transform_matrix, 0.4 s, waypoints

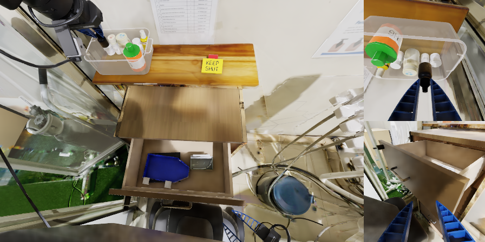R 60 -114 -104, 58 75 -31, 79 -61 -1, 42. L 552 332 139, 46 8 -88, -17 98 0, 18. Camera 135 -10 444, 39 13 -91, 10 -99 -9
right matrix: 0.194 0.791 0.580 0.060 0.242 -0.612 0.753 -0.114 0.951 -0.005 -0.310 -0.104; gripper: 0.042
left matrix: -0.870 -0.174 0.462 0.552 -0.155 0.985 0.078 0.332 -0.468 -0.004 -0.884 0.139; gripper: 0.018

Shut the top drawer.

right matrix: 0.194 0.791 0.580 0.065 0.241 -0.612 0.753 -0.101 0.951 -0.006 -0.309 -0.106; gripper: 0.000
left matrix: -0.869 -0.174 0.463 0.551 -0.156 0.985 0.078 0.332 -0.470 -0.004 -0.883 0.100; gripper: 0.006
